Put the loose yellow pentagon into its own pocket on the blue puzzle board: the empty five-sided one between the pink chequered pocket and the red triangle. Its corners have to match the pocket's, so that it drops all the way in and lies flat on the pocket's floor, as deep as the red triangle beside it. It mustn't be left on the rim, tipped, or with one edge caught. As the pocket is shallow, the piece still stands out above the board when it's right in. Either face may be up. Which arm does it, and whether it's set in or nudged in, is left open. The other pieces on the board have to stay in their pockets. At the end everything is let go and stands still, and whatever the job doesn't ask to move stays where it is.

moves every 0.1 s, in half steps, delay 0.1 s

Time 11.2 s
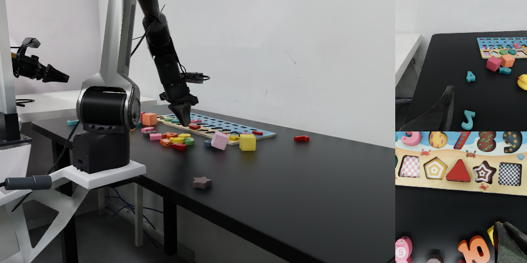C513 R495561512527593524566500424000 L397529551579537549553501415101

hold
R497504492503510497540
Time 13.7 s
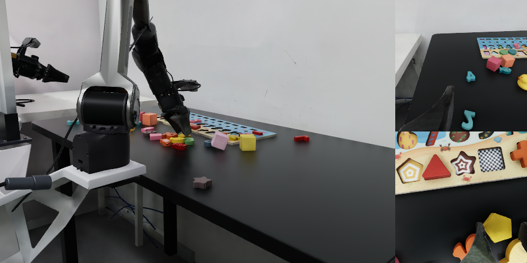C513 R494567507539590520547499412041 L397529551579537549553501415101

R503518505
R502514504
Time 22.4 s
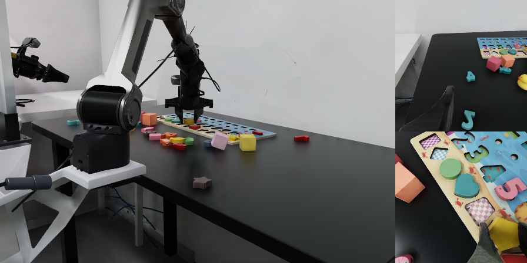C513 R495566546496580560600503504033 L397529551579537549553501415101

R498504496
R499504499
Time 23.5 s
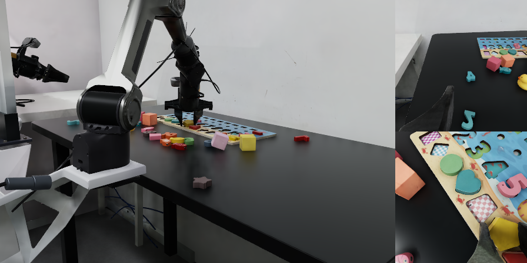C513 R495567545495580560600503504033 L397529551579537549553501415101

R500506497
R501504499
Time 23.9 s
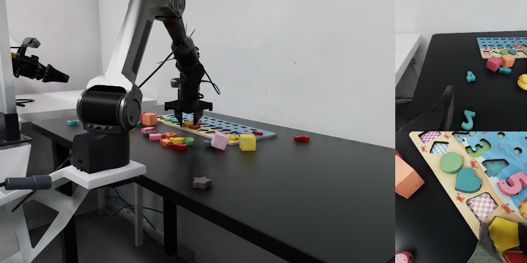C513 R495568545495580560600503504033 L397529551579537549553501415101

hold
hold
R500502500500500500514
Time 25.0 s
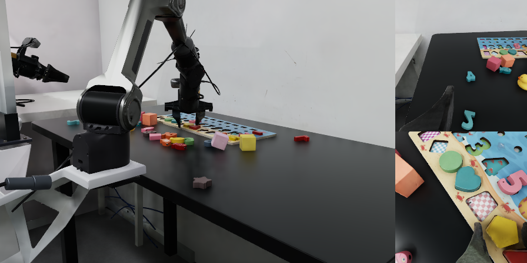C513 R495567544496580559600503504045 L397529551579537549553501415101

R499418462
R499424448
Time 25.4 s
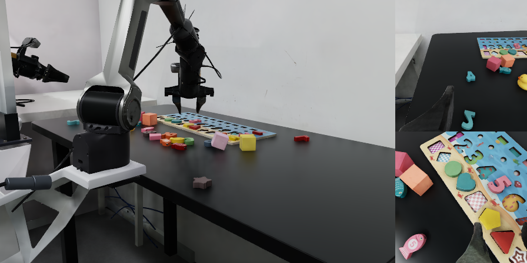C513 R496555538496580560600503503045 L397529551579537549553501415101

R497476476
R495492490
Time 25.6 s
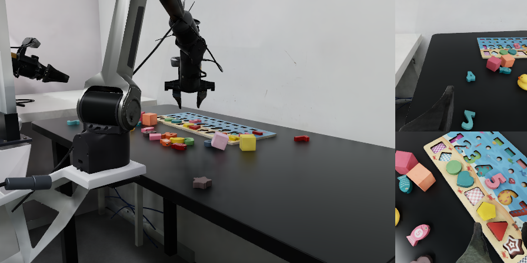C513 R496551535496580560600502503045 L397529551579537549553501415101

R495494493
R497494495
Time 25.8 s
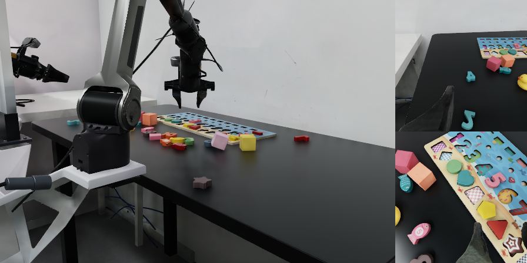C513 R496551535496580560600503503045 L397529551579537549553501415101

R496494496
R497494497
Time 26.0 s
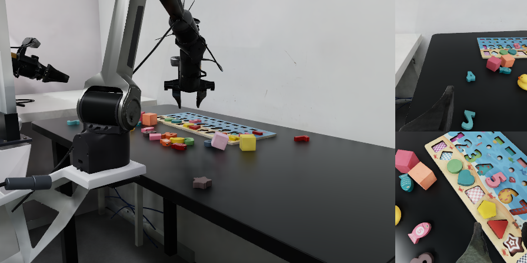C513 R496551535496580560600503504045 L397529551579537549553501415101

R497496497
hold
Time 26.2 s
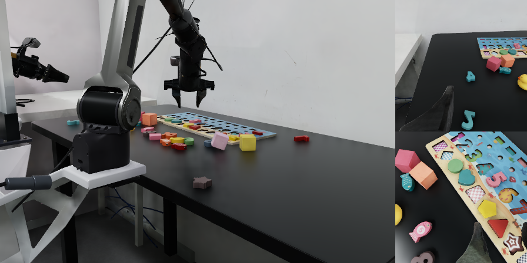C513 R495551534495580560600503504045 L397529551579537549553501415101

hold
hold
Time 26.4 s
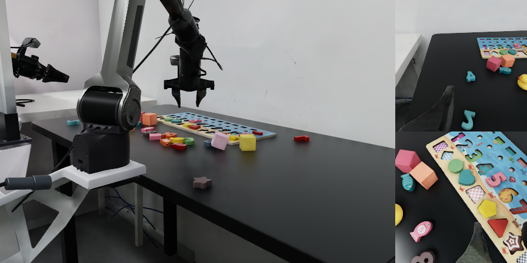C513 R495550534495580560600503504045 L397529551579537549553501415101

hold
hold
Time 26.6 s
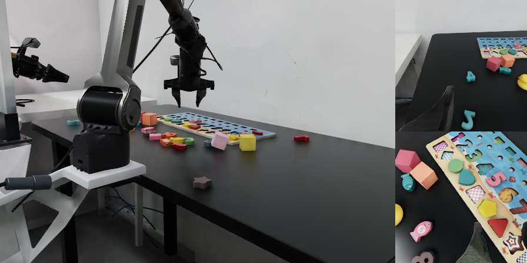C513 R495550534495580560600503504045 L397529551579537549553501415101

hold
hold
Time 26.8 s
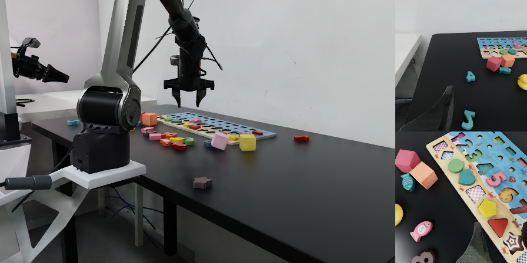C513 R495550534495580560600503504045 L397529551579537549553501415101

hold
hold
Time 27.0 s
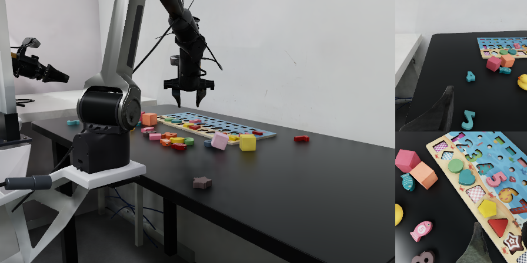C513 R495550534495580560600503504045 L397529551579537549553501415101

hold
hold
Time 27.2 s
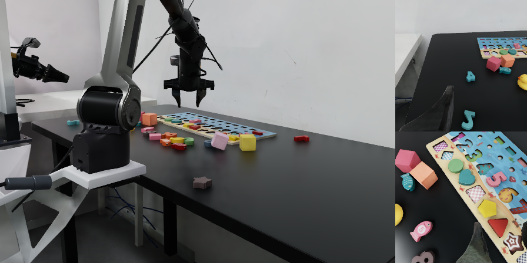C513 R495550534495580560600503504045 L397529551579537549553501415101

hold
hold
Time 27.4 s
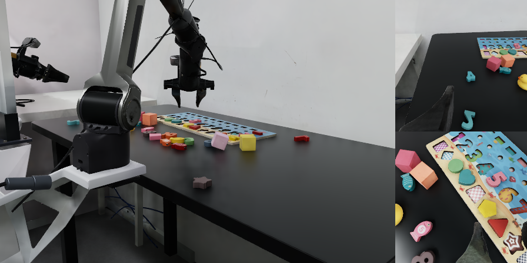C513 R495550534495580560600503504045 L397529551579537549553501415101

done
